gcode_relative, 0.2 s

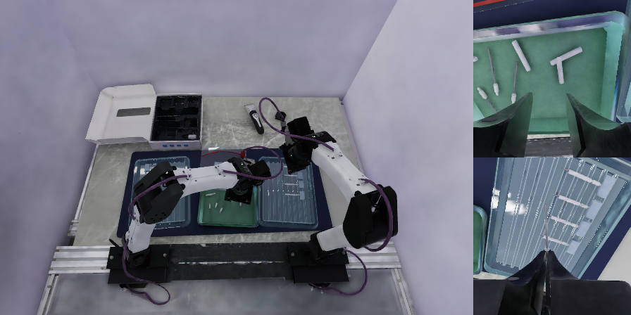R 274 -221 131, 33 10 -94, 27 -96 -1, 4. L 192 -28 50, 27 1 -96, -20 -98 -7, 39. Camera -177 2 965, 52 -3 -86, -2 -100 3

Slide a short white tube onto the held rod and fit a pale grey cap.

T1 G91 G1 X0.6 Y-0.2 Z1.0 A0.0 B-0.6 C0.0 S0.0
T2 G91 G1 X-0.5 Y-1.1 Z-0.4 A0.1 B-0.1 C0.4 S38.2
